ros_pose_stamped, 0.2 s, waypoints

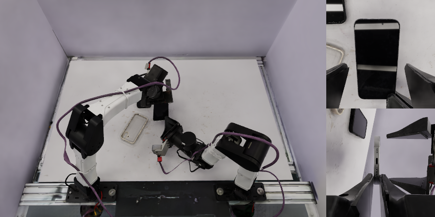R 285 -7 113, 70 69 -20, 8 19 98, 8. L 369 25 136, 48 -17 -86, 2 -98 21, 85. Camera -165 3 966, 52 1 -86, -1 -100 -1
right_pose: {position: {x: 0.2854, y: -0.0065, z: 0.1127}, orientation: {x: 0.271, y: 0.724, z: 0.575, w: 0.269}}
right_gripper: {position: 0.0078}
left_pose: {position: {x: 0.3693, y: 0.0246, z: 0.1365}, orientation: {x: 0.964, y: 0.033, z: 0.244, w: 0.098}}
left_gripper: {position: 0.0851}

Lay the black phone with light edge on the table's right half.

right_pose: {position: {x: 0.2854, y: -0.0065, z: 0.1127}, orientation: {x: 0.270, y: 0.725, z: 0.574, w: 0.268}}
right_gripper: {position: 0.0000}
left_pose: {position: {x: 0.3657, y: 0.0217, z: 0.1244}, orientation: {x: 0.968, y: 0.025, z: 0.231, w: 0.096}}
left_gripper: {position: 0.0860}
